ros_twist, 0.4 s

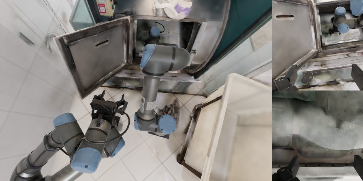R 754 -150 665, 31 -2 -95, -6 -100 1, 88. L 126 97 1098, 86 -11 -50, -17 -98 -7, 87. Camera -45 -9 1643, 33 0 -95, 2 -100 1

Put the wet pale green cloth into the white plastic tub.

right_twist: {linear: {x: 0.036, y: -0.002, z: -0.060}, angular: {x: 0.01, y: 0.07, z: 0.01}}
right_gripper: {position: 0.088}
left_twist: {linear: {x: 0.000, y: 0.000, z: 0.000}, angular: {x: 0.00, y: 0.00, z: 0.00}}
left_gripper: {position: 0.087}
